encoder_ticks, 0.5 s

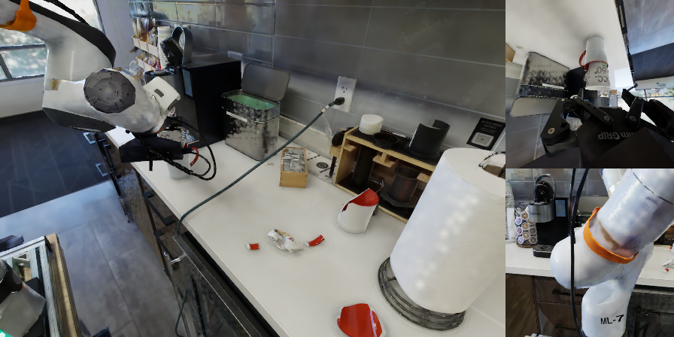R joints 50 -38 -46 -158 51 157 -101, 466 127 218, 43 70 -57, -85 52 0, 88. Camera 253 -557 534, 52 65 -56, 79 -62 1
2614,1620,1528,255,2624,3837,903,88

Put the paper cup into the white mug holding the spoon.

done
